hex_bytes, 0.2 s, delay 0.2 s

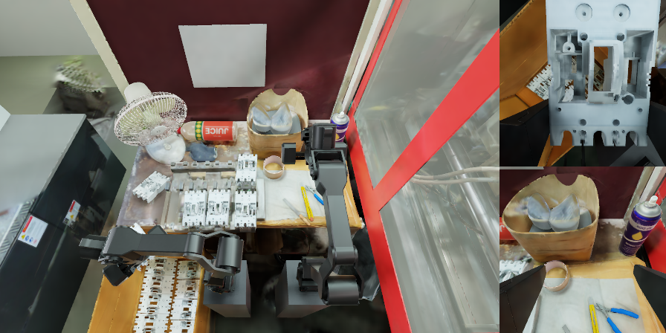R 171 699 507, -1 64 77, 100 1 0, 86. L -345 842 208, -14 97 18, 72 -3 70, 69. Camera 978, -2 85 53, 100 2 0

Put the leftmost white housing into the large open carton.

80080080080080080000071E69C9E589E81C55F522
